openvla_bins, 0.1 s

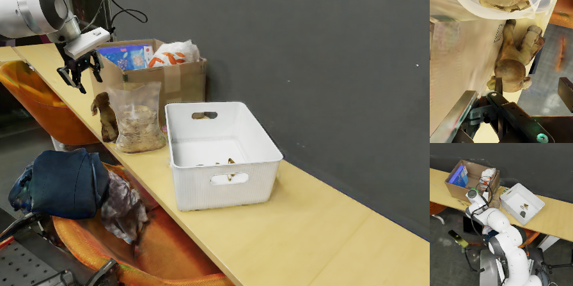R -412 -192 884, 9 68 73, -53 66 -54, 66. Camera 549, 5 -84 -54

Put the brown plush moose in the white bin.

128 128 128 128 129 128 188
